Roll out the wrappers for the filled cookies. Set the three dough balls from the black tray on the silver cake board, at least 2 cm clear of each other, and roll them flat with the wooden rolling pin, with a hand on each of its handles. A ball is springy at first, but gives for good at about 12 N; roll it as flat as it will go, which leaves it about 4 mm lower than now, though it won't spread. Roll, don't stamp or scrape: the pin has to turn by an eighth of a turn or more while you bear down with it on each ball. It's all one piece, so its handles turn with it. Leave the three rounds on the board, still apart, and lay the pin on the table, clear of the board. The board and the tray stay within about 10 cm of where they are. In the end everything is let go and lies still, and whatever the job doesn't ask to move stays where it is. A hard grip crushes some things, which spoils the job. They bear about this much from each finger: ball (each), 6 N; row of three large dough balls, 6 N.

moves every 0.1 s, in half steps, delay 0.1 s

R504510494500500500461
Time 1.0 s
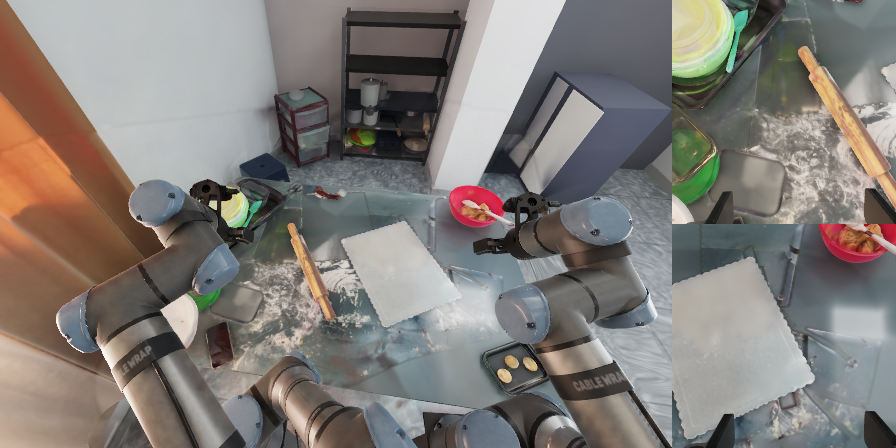C548 R602650357505589546600498493087 L431646366502588547600501494088

R507518488500500500461
R519546471498504500461
R528568457498506502490
R543602434492516504475
R554630415488524509489
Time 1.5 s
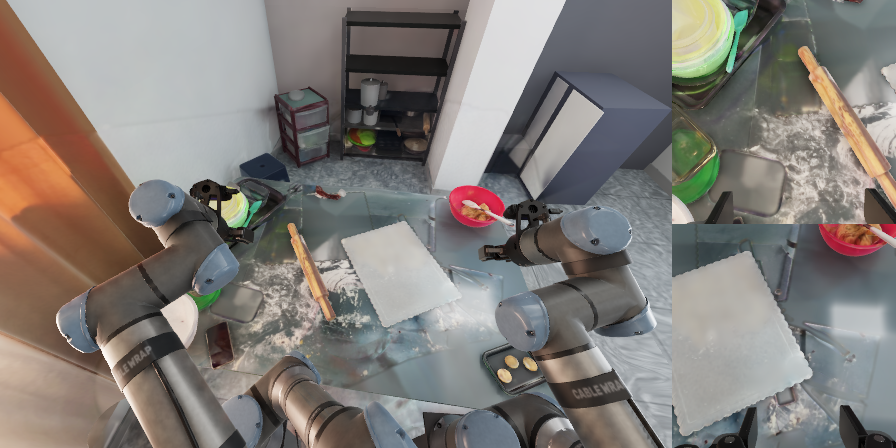C548 R604654354505589545600498492054 L431646366502588547600501494088

R563652399480538511500
R569666391475548515500
R571674385471558517500
R572678380467564520500
R572680378465568520500
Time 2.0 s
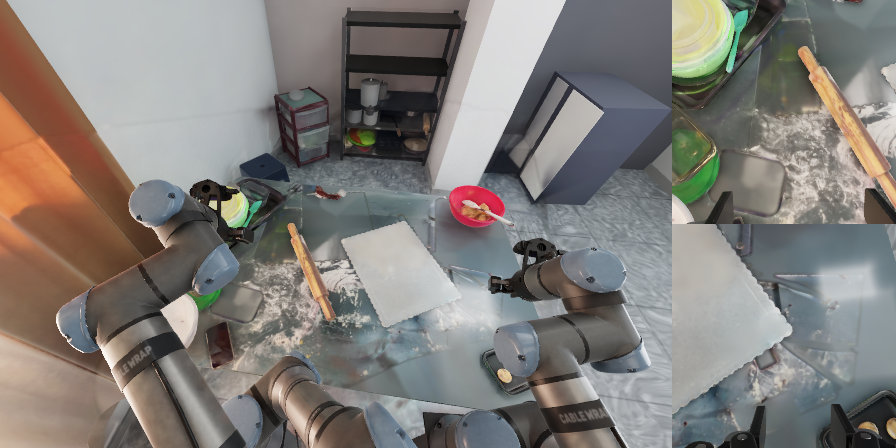C548 R614677340507594535596503472048 L431646366502588547600501494088

R572680378463570522500
R570682379463570522500
R568684381463570522500
R565686389467562520500
R561686395471556517500
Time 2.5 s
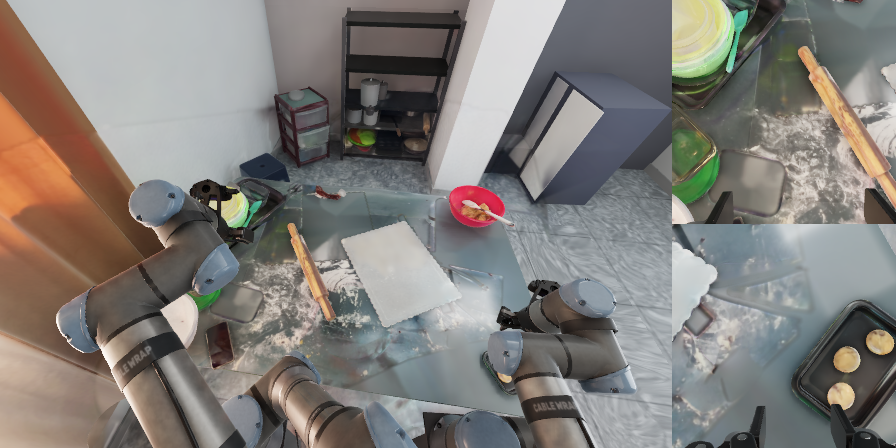C548 R625704322506599514580504440048 L431646366502588547600501494088

R550678412477544513500
R541670426482534509500
R528648447488522507500
R518628463492514504500
R509598478496508502500
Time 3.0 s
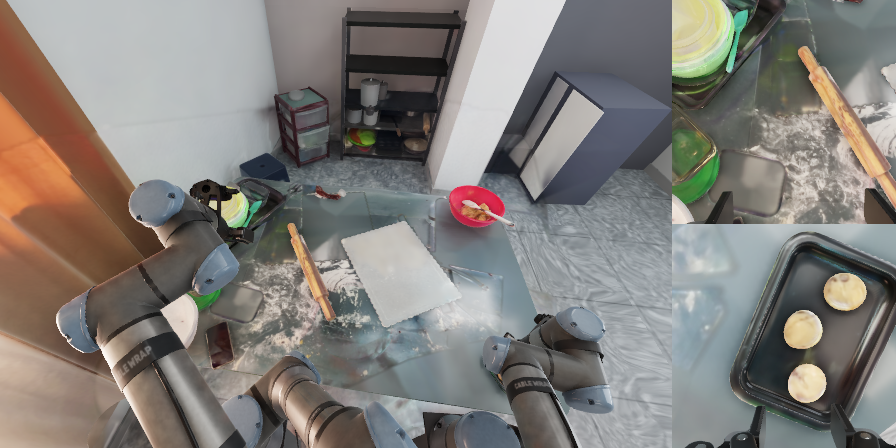C548 R632730309501600501564500423048 L431646366502588547600501494088

R505574488
R502546494
R500528496
R500514498
R500508498
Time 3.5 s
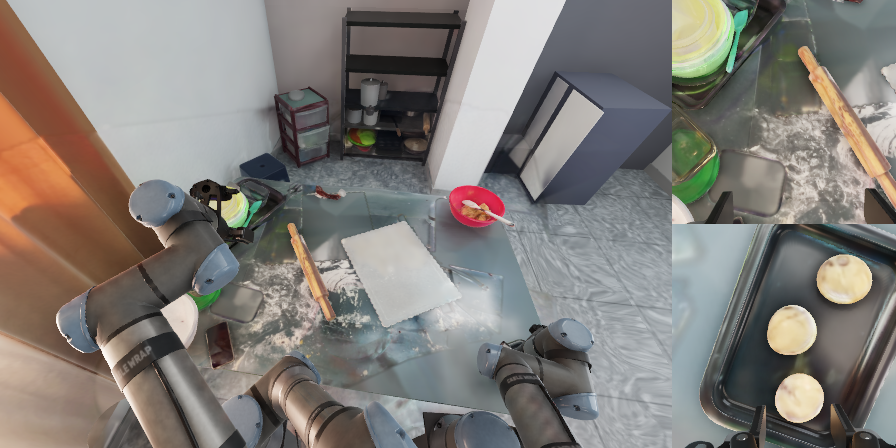C548 R633741307500600500562500422048 L431646366502588547600501494088

hold
hold
hold
hold
R502506500
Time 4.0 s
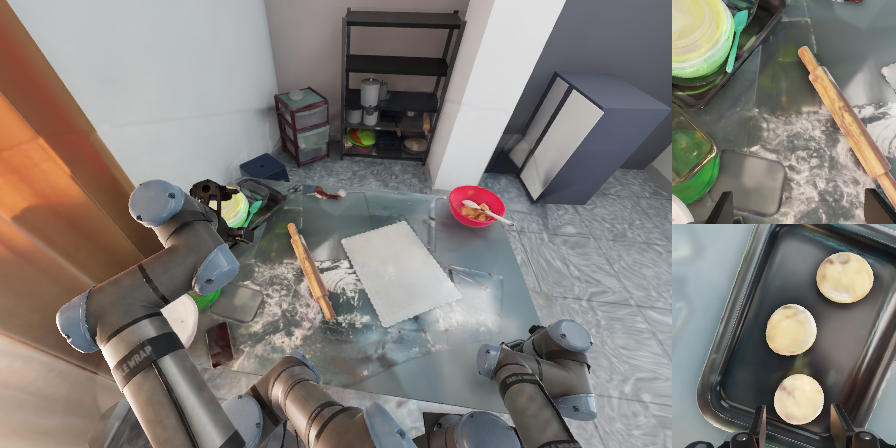C548 R633741307500600500562500422048 L431646366502588547600501494088

R504512500
R504526500
R506536500
R504538500
R504538500
R502530500
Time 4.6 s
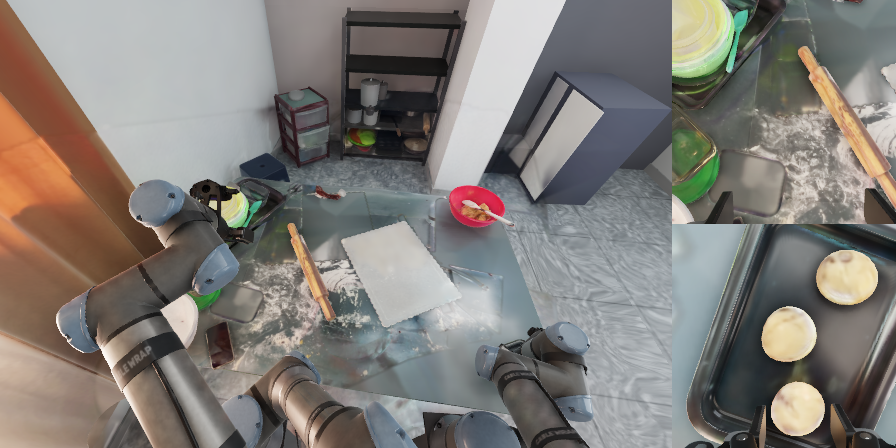C548 R634745307500600500562500422048 L431646366502588547600501494088

R502524500
R500516500500500500487
R500510502500500500487
R500506502500500500487
hold
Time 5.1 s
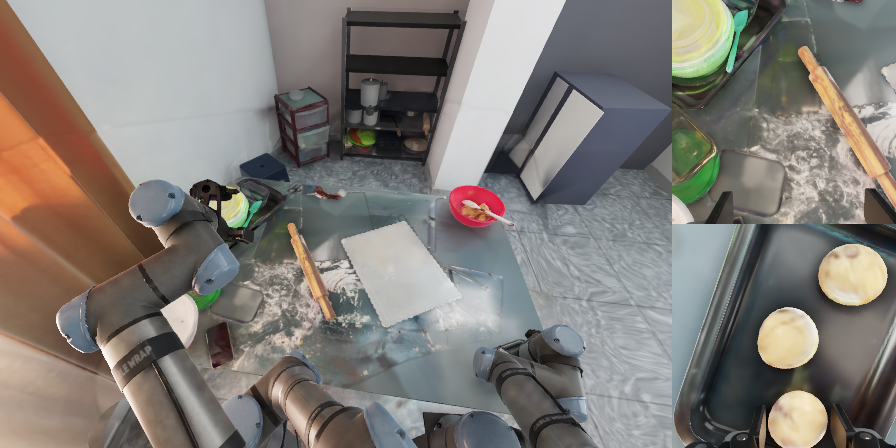C548 R634749307500600500562500422042 L431646366502588547600501494088

R500492500
R500484500
R498460502
R496440506
R490430510
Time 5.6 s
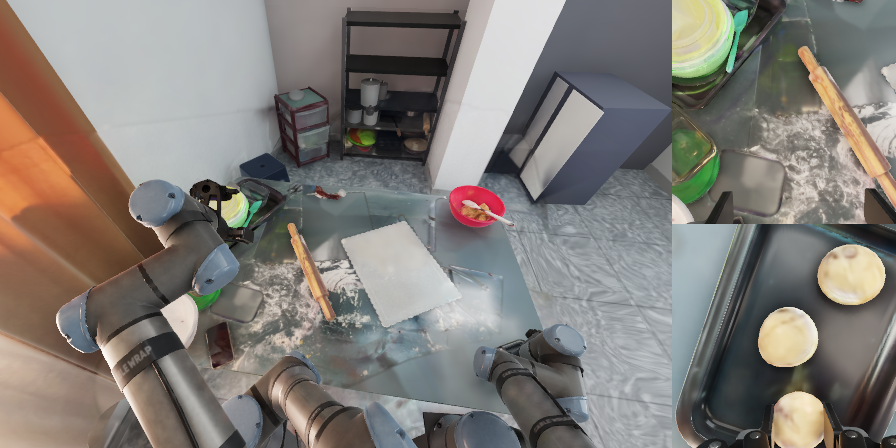C548 R634747307500600500562500422035 L431646366502588547600501494088

R487428515
R485442517
R485454517
R489470513
R492482508
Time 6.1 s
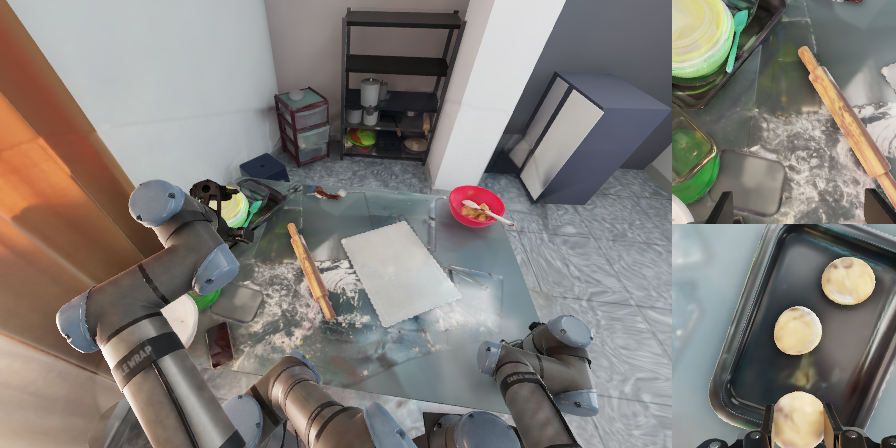C548 R632738309500600500562500421035 L431646366502588547600501494088

R496490506
R498494504
R498496502
R500496502
hold
hold
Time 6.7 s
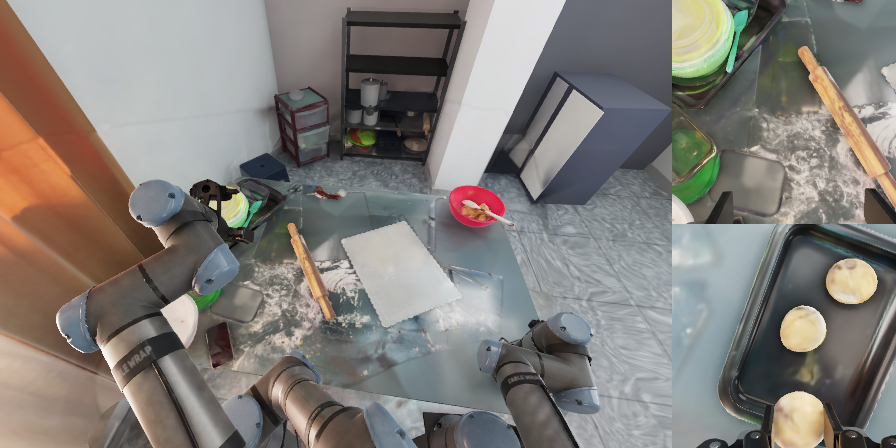C548 R632737310500600500562500422035 L431646366502588547600501494088

R490498510
R483498519
R456496544
R435494567
R403492601
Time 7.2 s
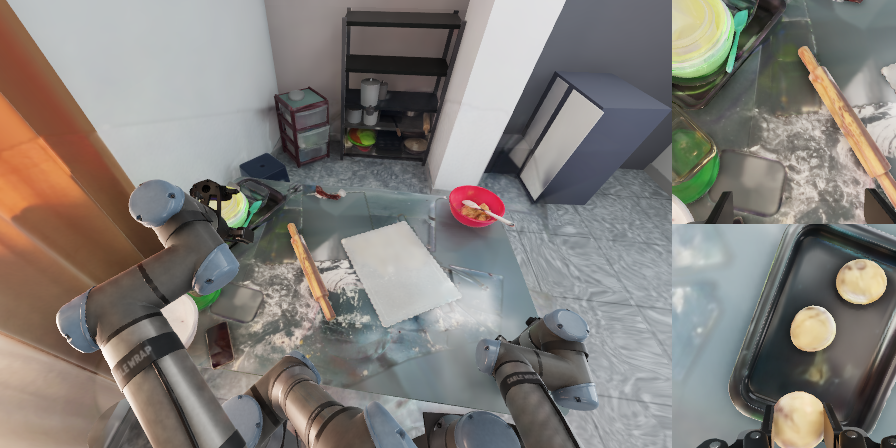C548 R629736312500600500562500422035 L431646366502588547600501494088

R378488626
R359488645
R345486657
R340488664
R336490666
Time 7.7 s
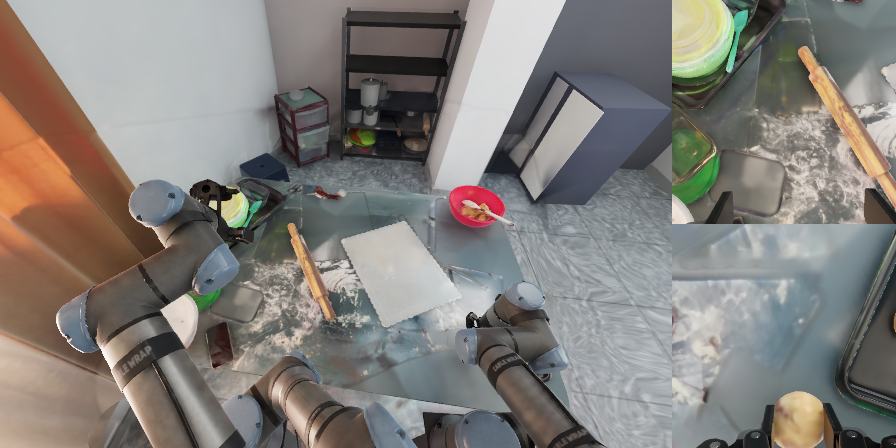C548 R612734331500600500562500422035 L431646366502588547600501494088

R334494668
R332496668
R332500668
R332504668
R334508668
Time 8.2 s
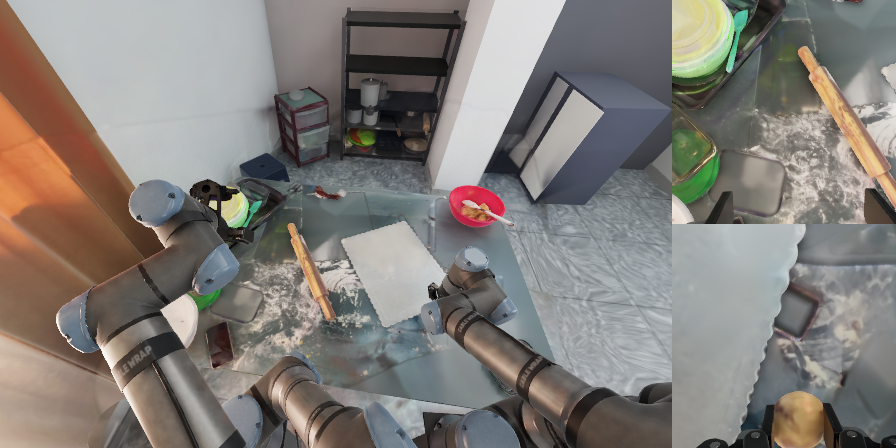C548 R587733357500600500562500422035 L431646366502588547600501494088

R334512670
R334516670
R334520670
R341530662
R349538653
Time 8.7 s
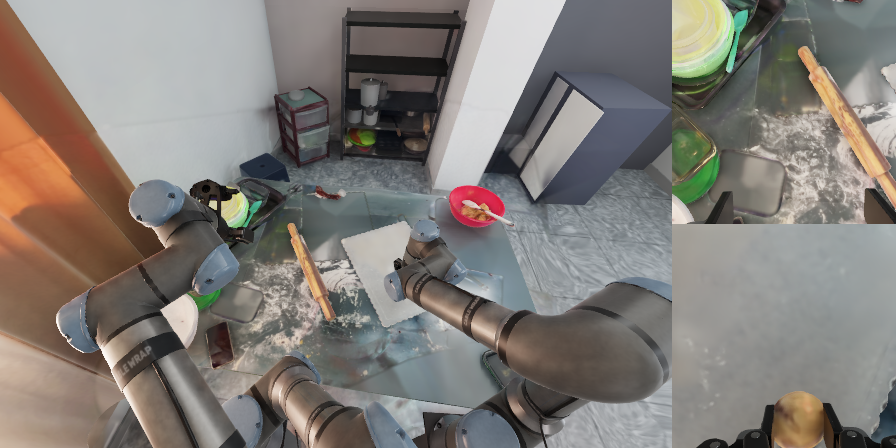C548 R562734383500600500562500422035 L431646366502588547600501494088

R372554630
R391566611
R426572578
R450572550
R473562527
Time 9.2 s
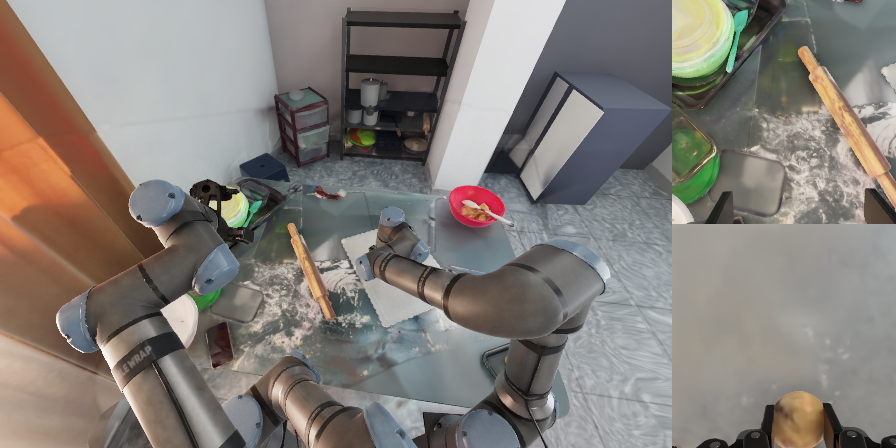C548 R544741401500600500562500422035 L431646366502588547600501494088

R487550515
R494536506
R498522502
R500514502
R500510500
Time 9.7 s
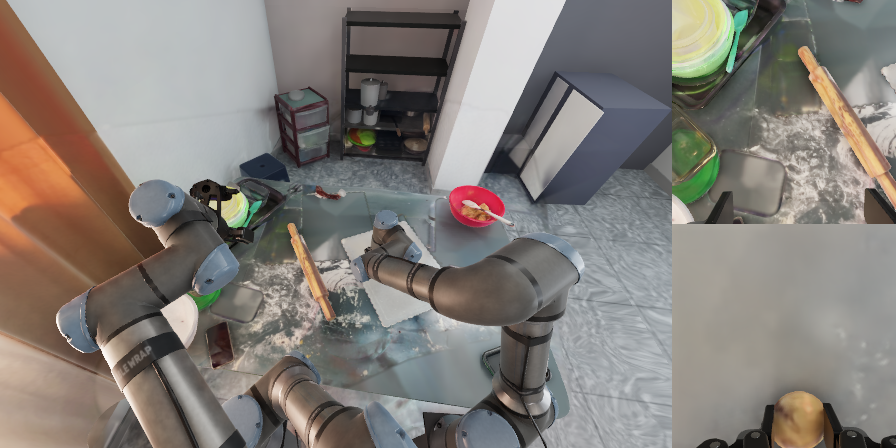C548 R541747404500600500562500422035 L431646366502588547600501494088

R502508500
R502506498
R502506498
R502504498
hold
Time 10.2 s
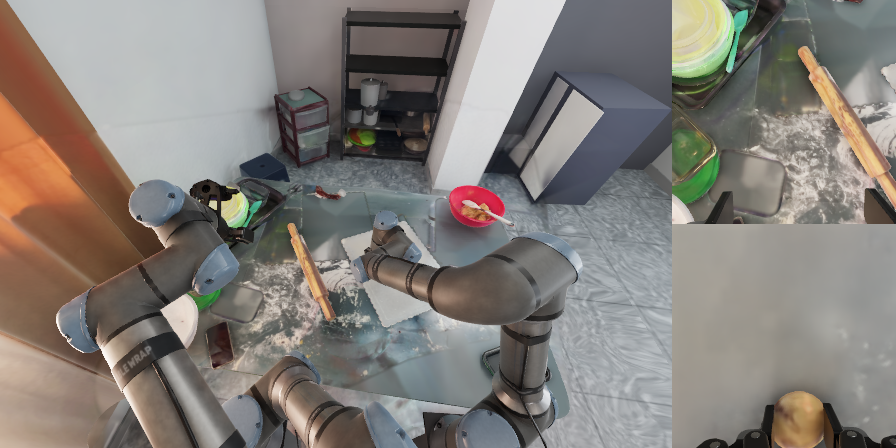C548 R541748404500600500562500422035 L431646366502588547600501494088

hold
hold
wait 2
R500498502500500500512
R500498502500500500512
R500486502500500500512
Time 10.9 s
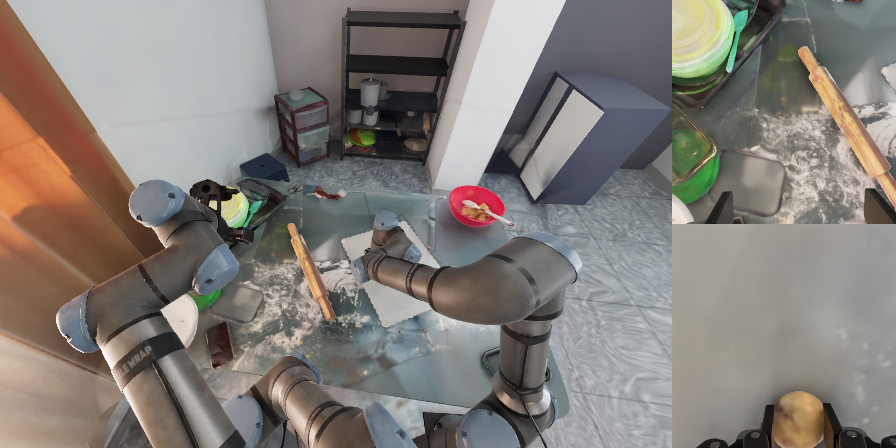C548 R541749404500600500562500422035 L431646366502588547600501494088

R500474502500500500512
R508444494
R514414489
R548406460
R581404432500502500500
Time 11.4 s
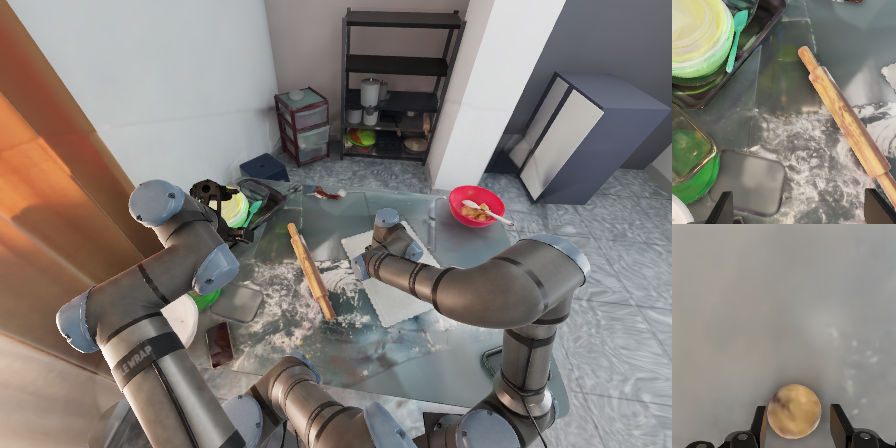C548 R542743403500600499562499422047 L431646366502588547600501494088

R617428400500506500500
R642450379500508500500
R658472366500512500500
R665488358500514500500
R667496356502518500500
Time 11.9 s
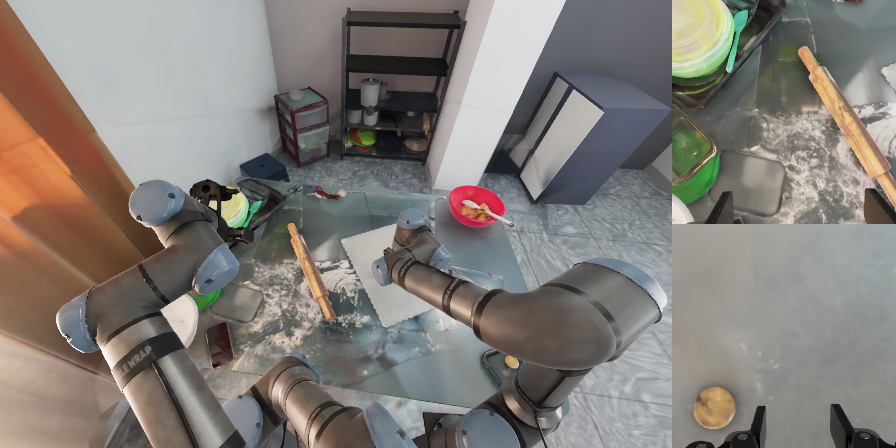C548 R559733389500600499559499420047 L431646366502588547600501494088

R669502354502520500500
R671504354502522500500
R671504354500524500500
R671504354500524500500
R671504354500526500500
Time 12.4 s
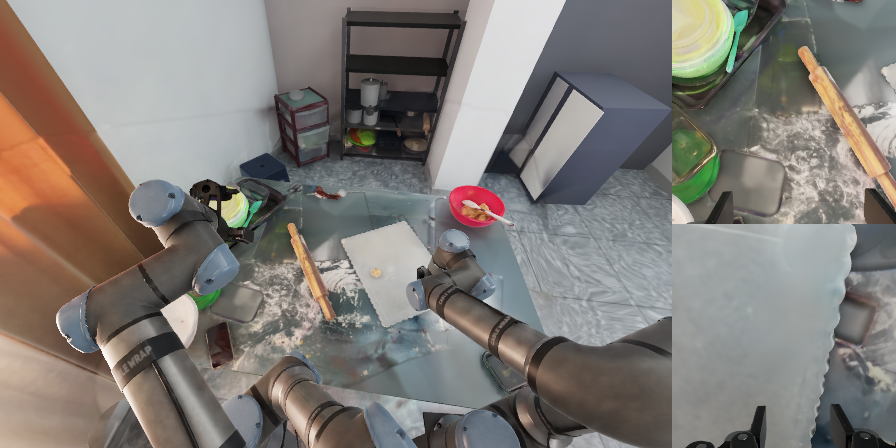C548 R585733367500600500550500414047 L431646366502588547600501494088

R669504352500524500500
R669506352500524500500
R669506352500522500500
R669506352500522500500
R667506352500518500500
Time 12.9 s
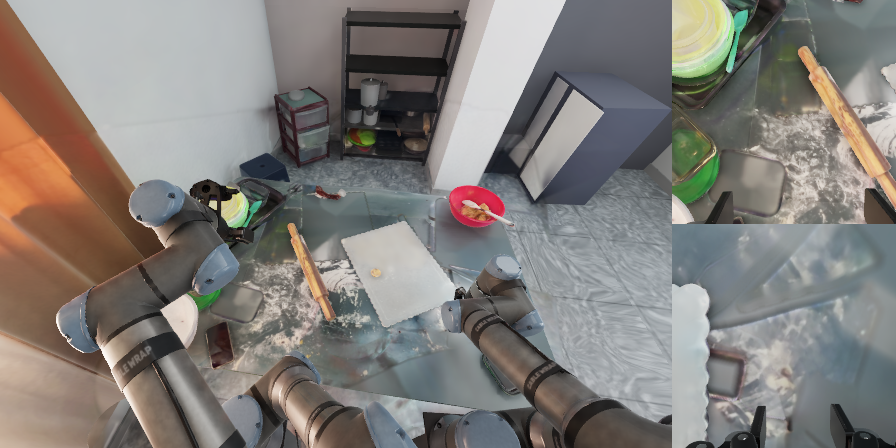C548 R611733346500600500539500408047 L431646366502588547600501494088

R665508354500516500500
R652516365500512500500
R640524375500510500500
R610538403500506500500
R584550424
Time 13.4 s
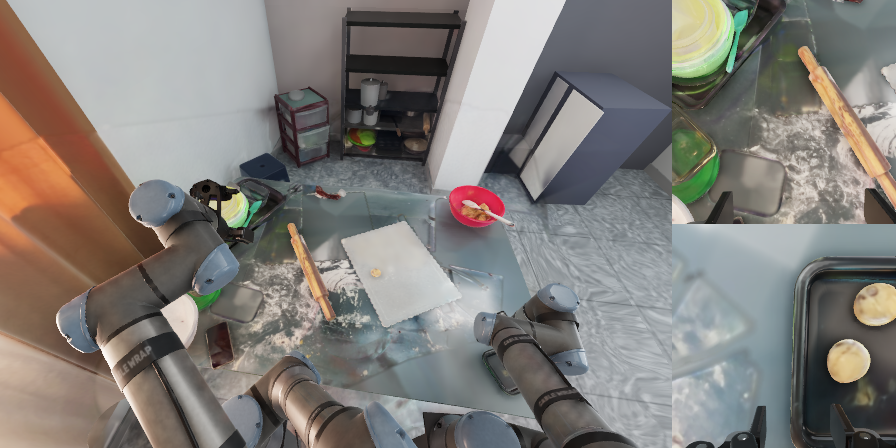C548 R636735325500600500531499405047 L431646366502588547600501494088

R554550451
R531548471
R517534483
R508522492
R504512496
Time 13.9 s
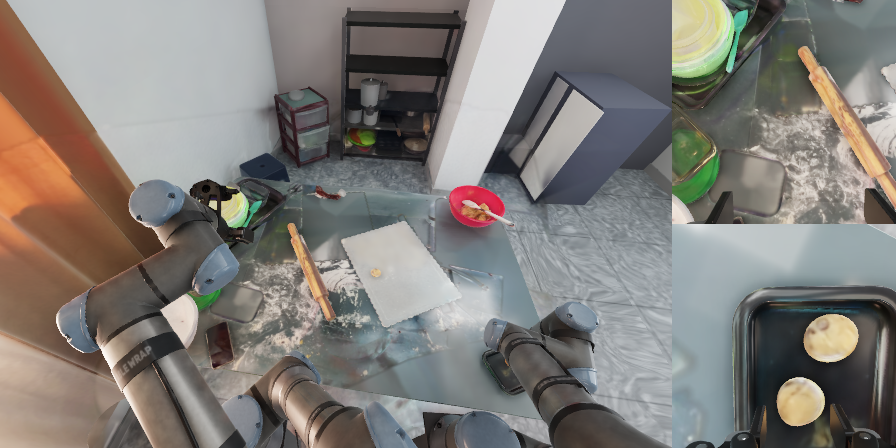C548 R644742318500600499530499405047 L431646366502588547600501494088

R502506498
hold
hold
hold
R500510500
R500518500
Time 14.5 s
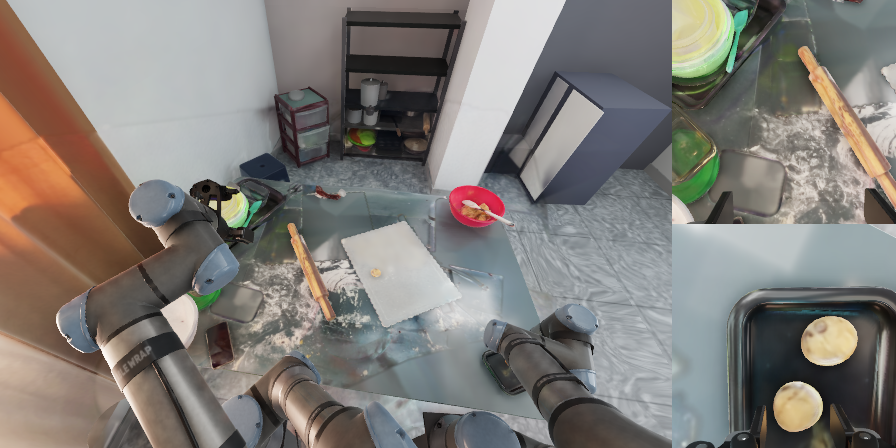C548 R644743317500600499530499405047 L431646366502588547600501494088

R500528500
R500536498
R500532498
R500528500
R500518500500500500486
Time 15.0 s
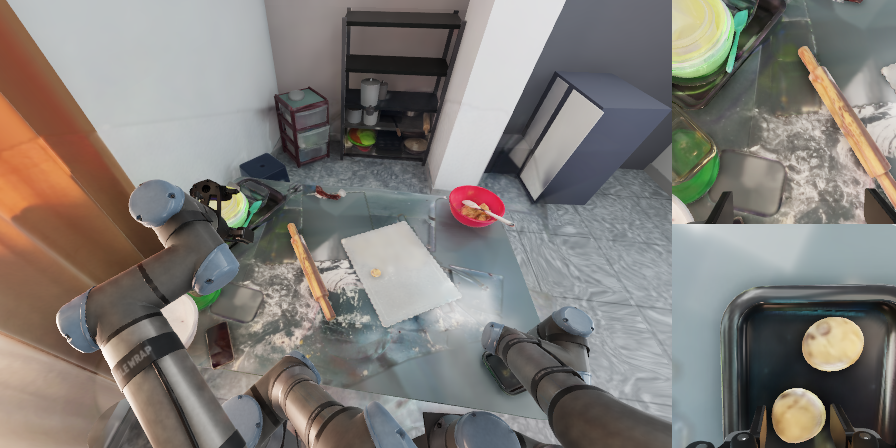C548 R644747317500600500530499405047 L431646366502588547600501494088

R500512500500500500486
R500506500500500500486
hold
R500494500
R500484500
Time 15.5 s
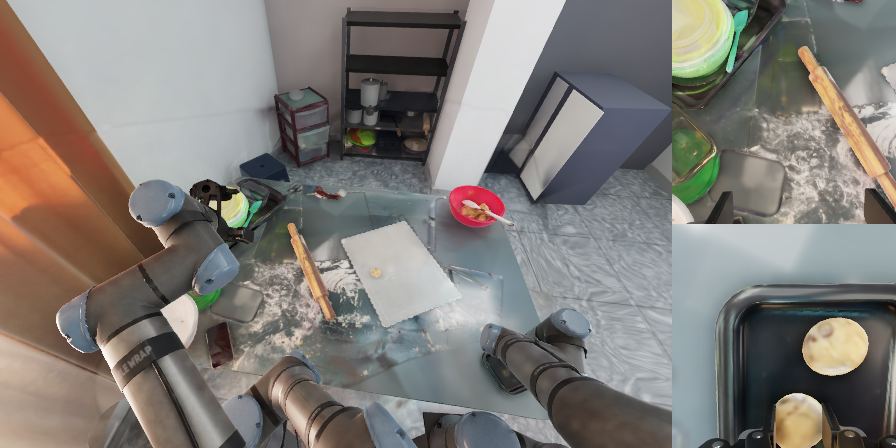C548 R644749317500600500530499405033 L431646366502588547600501494088

R498462502
R496440504
R490430510
R487428515
R485440517
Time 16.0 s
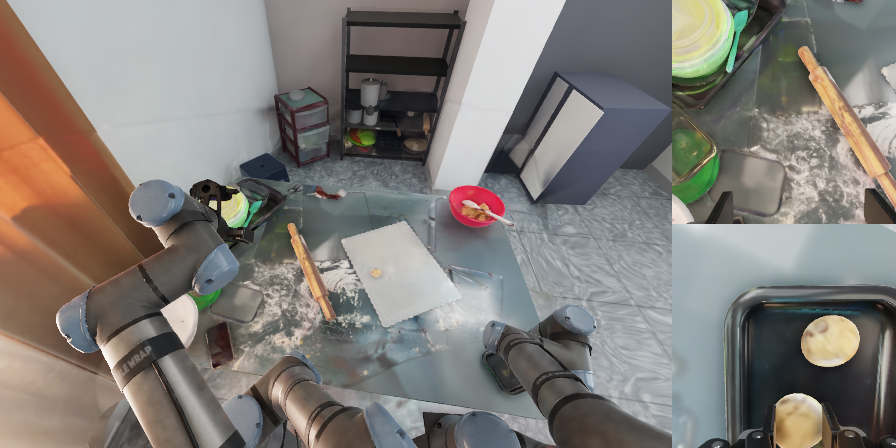C548 R644743317500600499530499405033 L431646366502588547600501494088

R485454517
R489470513
R492482508
R494488506
R498494504
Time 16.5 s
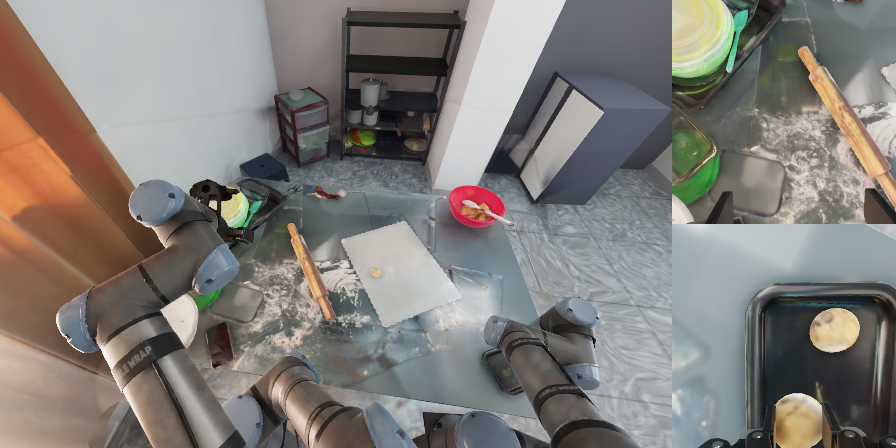C548 R642737319500600499530499405033 L431646366502588547600501494088

R498496502
hold
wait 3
R492500508
R483500515
R456496540
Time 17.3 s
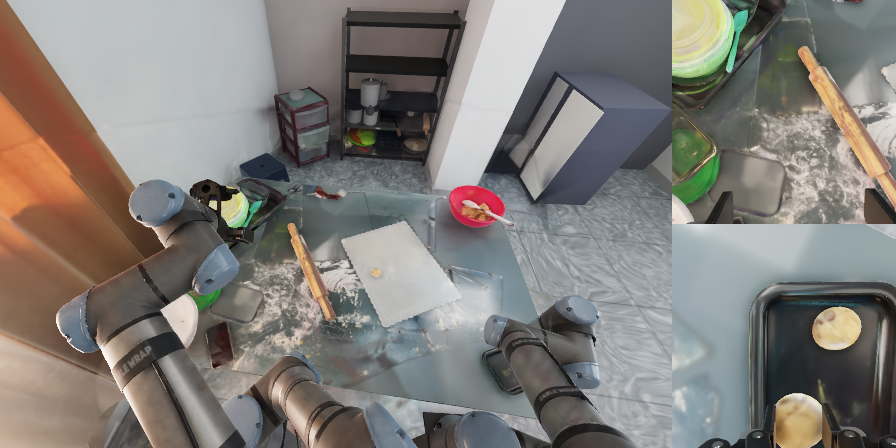C548 R641736320500600499530499405033 L431646366502588547600501494088

R433494561
R398490591
R373486614
R352484631
R339486642
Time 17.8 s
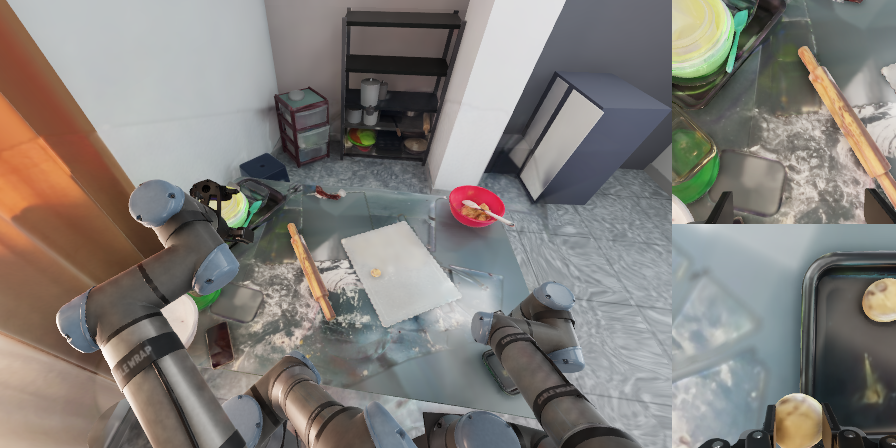C548 R630735330500600500530500405033 L431646366502588547600501494088

R331488648
R327490650
R325494650
R325496652
R323500653
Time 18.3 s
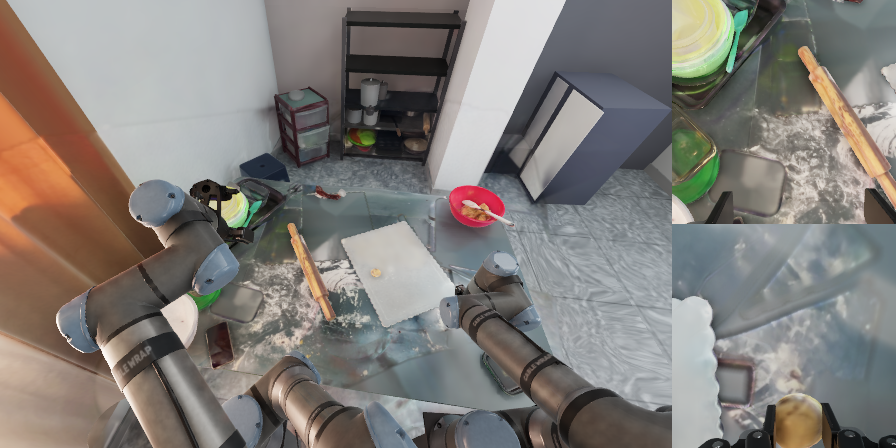C548 R606733353500600499530499405033 L431646366502588547600501494088

R323504655
R323512655
R325516654
R331526648
R339536642
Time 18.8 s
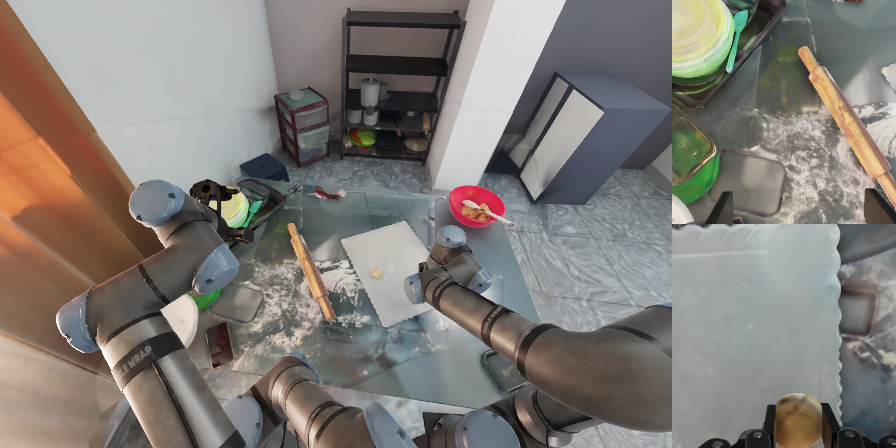C548 R580734376500600500530499405033 L431646366502588547600501494088

R362552621
R383564602
R417570570
R446572547
R469562525
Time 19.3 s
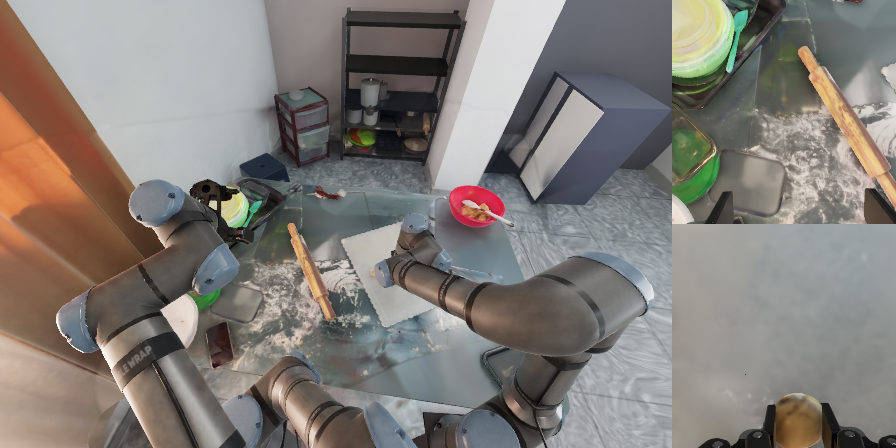C548 R560741394500600500530499405033 L431646366502588547600501494088

R483550513
R492534506
R496520502
R498512500
R498508498
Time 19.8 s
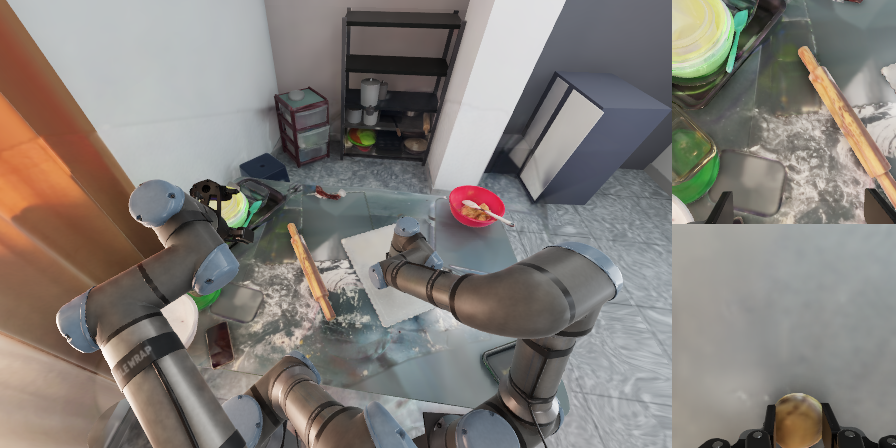C548 R557747396500600500530500405033 L431646366502588547600501494088

R500506498
R500504498
R500504498
hold
hold
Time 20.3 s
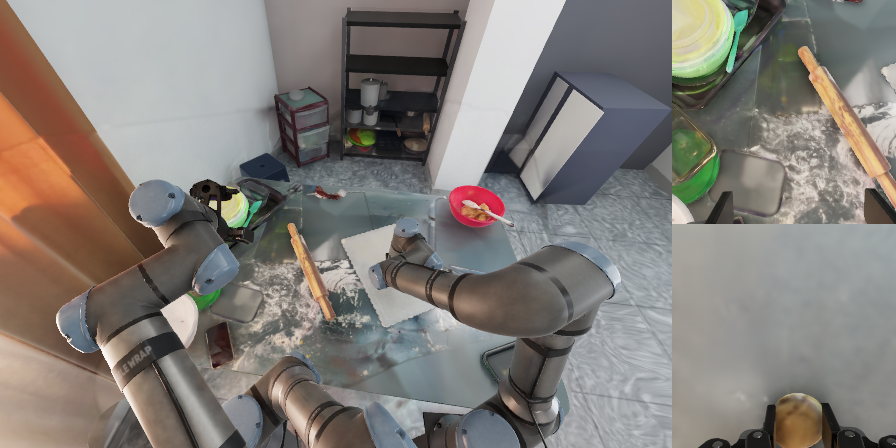C548 R557748396500600500530499405033 L431646366502588547600501494088

R500500500500500500517
R500498500500500500517
R500486500500500500517
R500472500500500500517
R510440494
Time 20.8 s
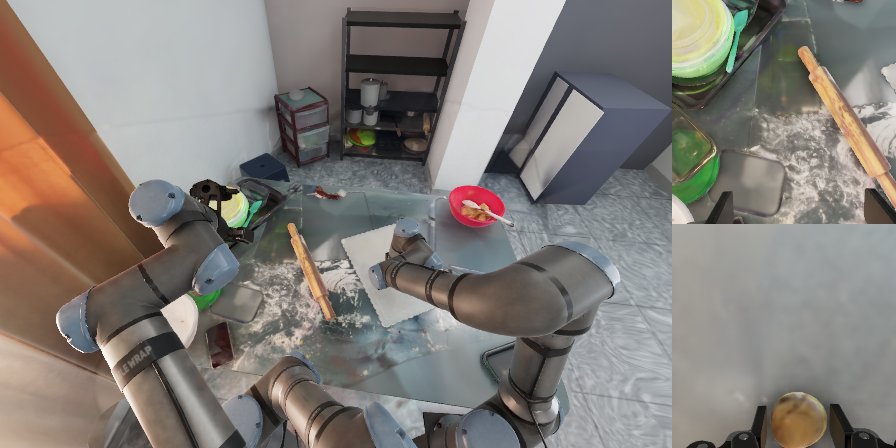C548 R557748396500600499530499405049 L431646366502588547600501494088

R519408487
R558402455
R597404425
R633430396
R658454376
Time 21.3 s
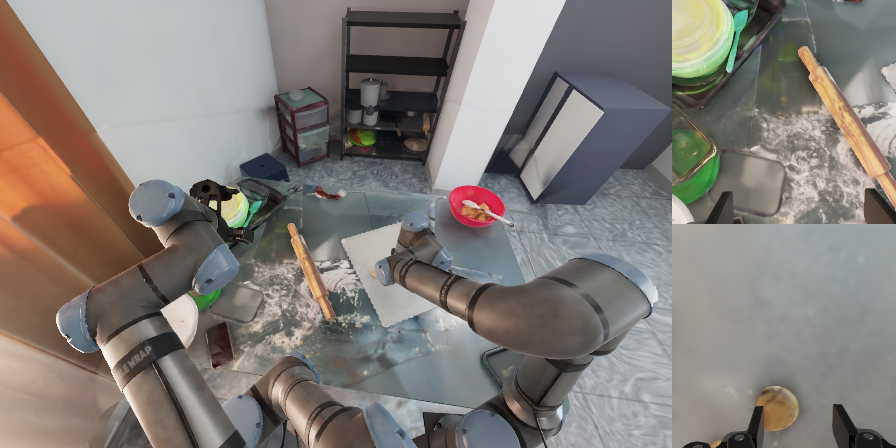C548 R563737391500600499530499405051 L431646366502588547600501494088

R672476364
R679488357
R683496353
R683500353
R683502351
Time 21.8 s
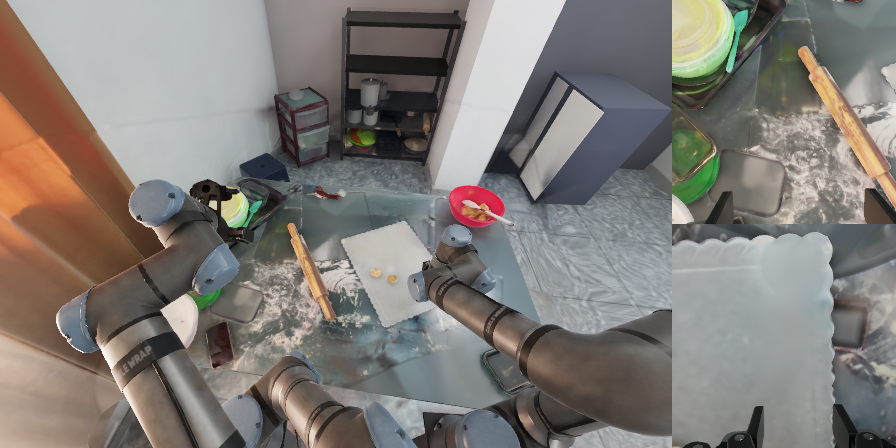C548 R589733371500600499530499405051 L431646366502588547600501494088

R683504351
R683504351
R683504351
R683502351
R685502349
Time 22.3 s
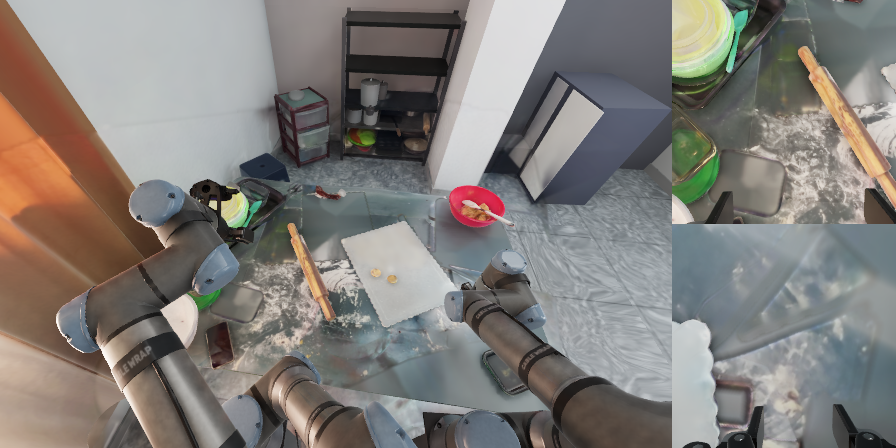C548 R617733349500600499530499405050 L431646366502588547600501494088

R683504349
R681506349
R670514360
R656520370
R625536396
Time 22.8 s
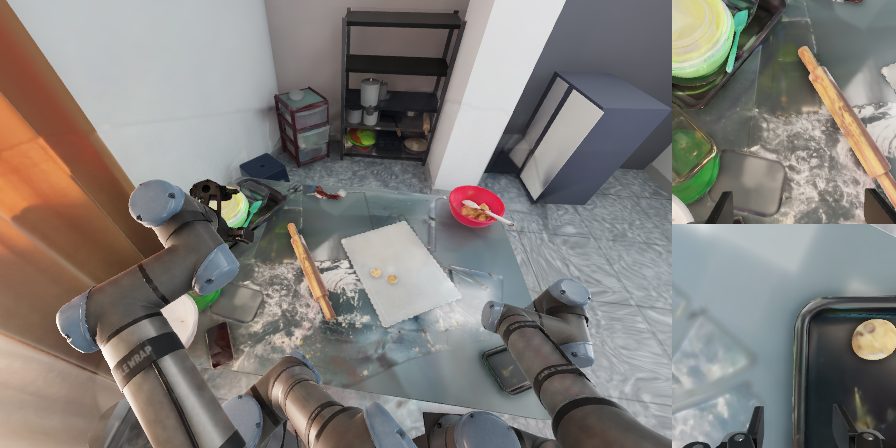C548 R644734328500600499530499405050 L431646366502588547600501494088

R600550417
R566550447
R540548466
R521534481
R512522489
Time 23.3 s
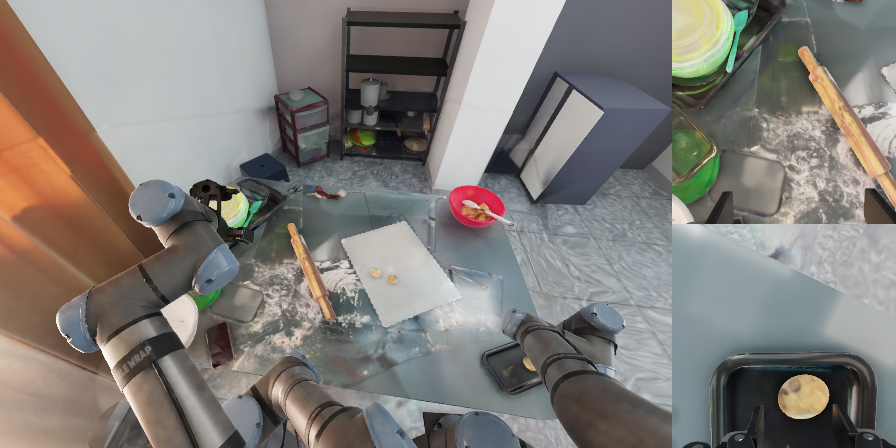C548 R658741316500600500530500405050 L431646366502588547600501494088

R506512496
R504506498
hold
hold
hold
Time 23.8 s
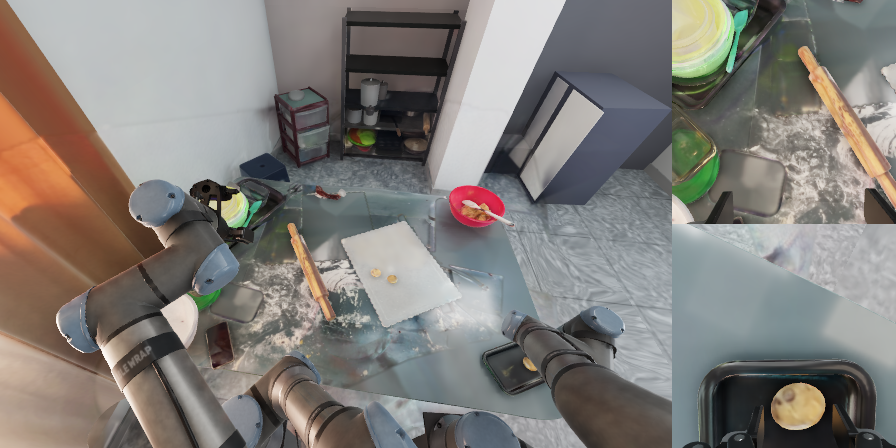C548 R659743316500600499530499405050 L431646366502588547600501494088

R502508498
R500518498
R500528500
R500534500
R500532500
R500528500
R498518500502500500488
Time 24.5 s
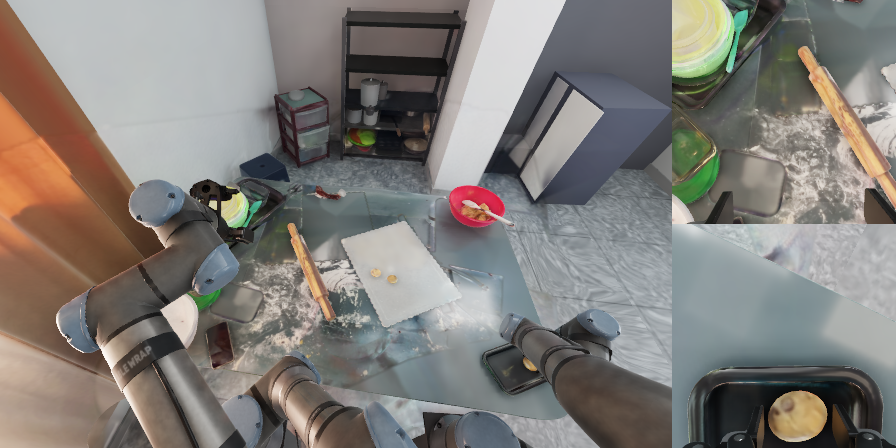C548 R659747315500600499530499405050 L431646366502588547600501494088

R498512500502500500488
R498506500500500502488
hold
R498494500
R500484502
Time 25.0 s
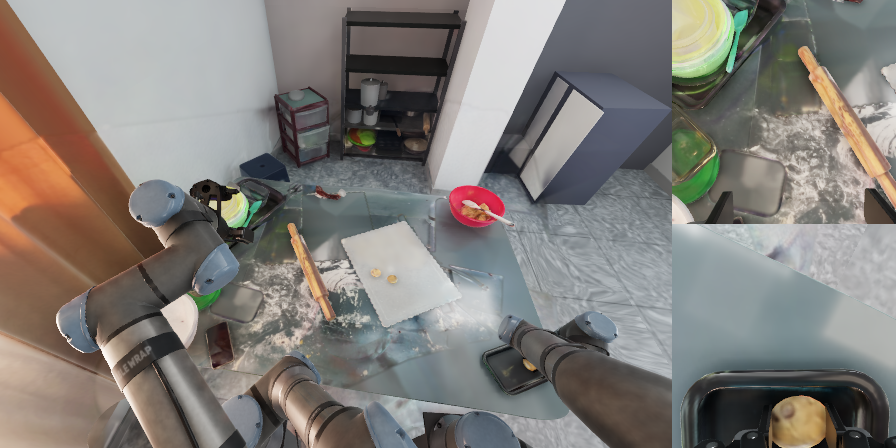C548 R659749315500600500530500405038 L431646366502588547600501494088

R498460504
R496438506
R490430510
R485428515
R483442515
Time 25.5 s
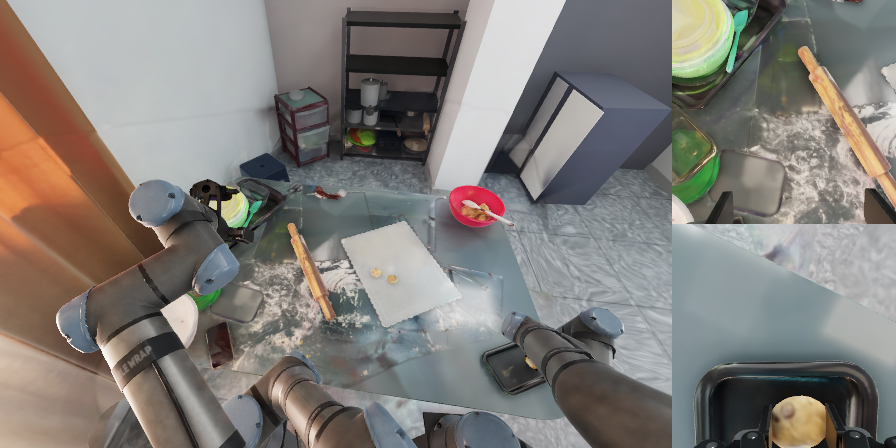C548 R658743315499600499530499405038 L431646366502588547600501494088

R483454515
R487470513
R492482508
R494490506
R498494504
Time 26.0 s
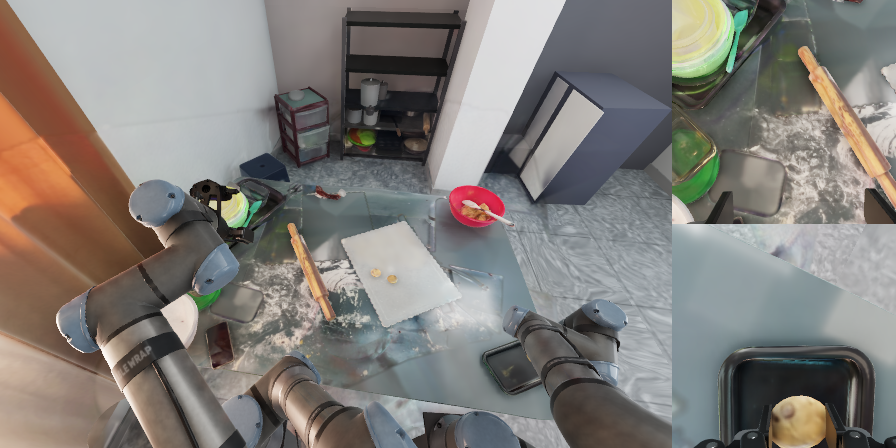C548 R656737317499600499530499405038 L431646366502588547600501494088

R498496504
R498496502
R498496502
hold
hold
hold
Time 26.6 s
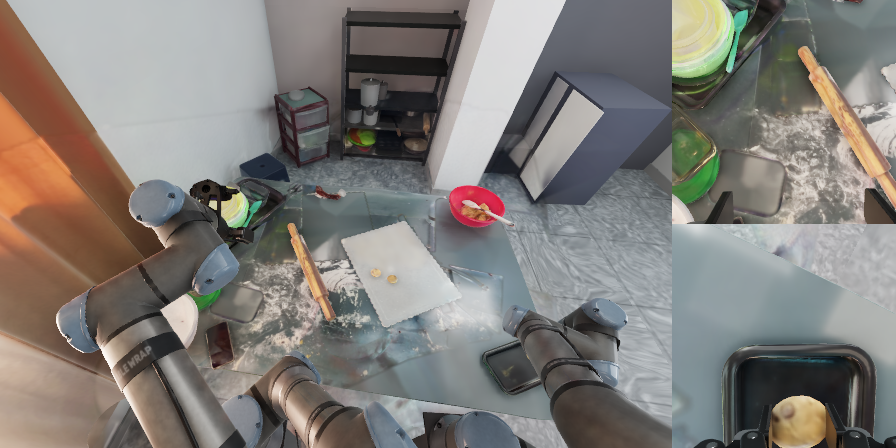C548 R656737318499600499530500405038 L431646366502588547600501494088

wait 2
R492500506
R485500515
R458496536500498500500
R435494555500494500500
R400492583500486500500
R373488604500476500500
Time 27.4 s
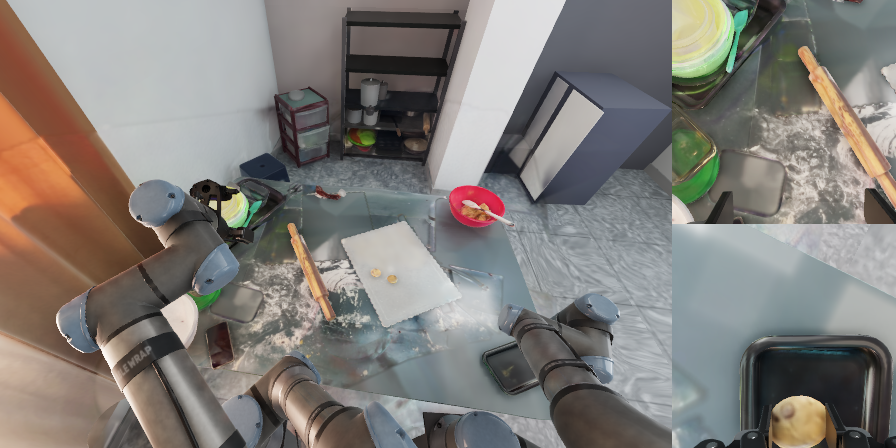C548 R652736322500600500531500405038 L431646366502588547600501494088

R352488621500464500500
R338486632500454500500
R330488638500446500500
R329488642500438500500
R327494642500434500500
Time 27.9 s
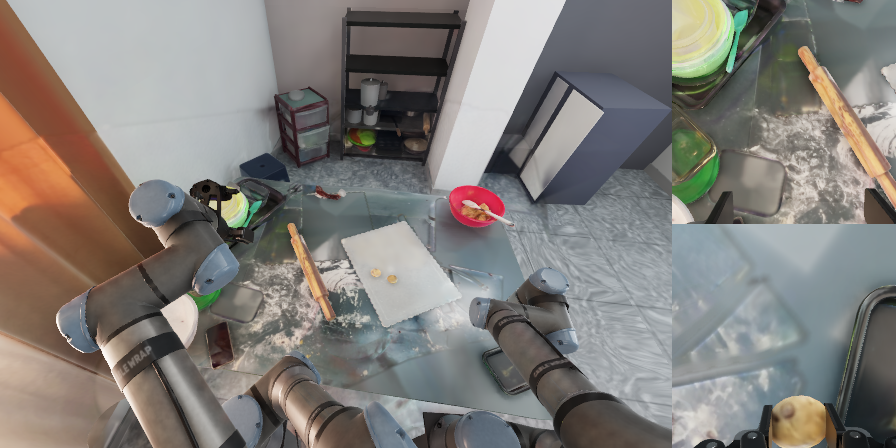C548 R630734340500600500549500413038 L431646366502588547600501494088

R325498644500430500500
R325502644500430500500
R323506645500430500500
R325512644500436500500
R325518644500442500500
